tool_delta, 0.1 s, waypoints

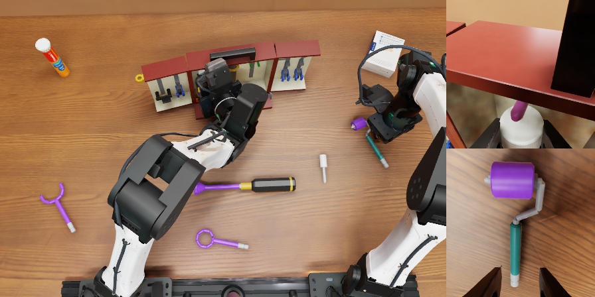R 382 856 327, 4 100 -6, 87 0 49, 31. L -41 797 454, -44 26 86, 89 -1 46, 28. Camera 919, 0 95 32, 100 0 0

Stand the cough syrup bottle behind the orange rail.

R500500500498500501502 L500500500500499501472
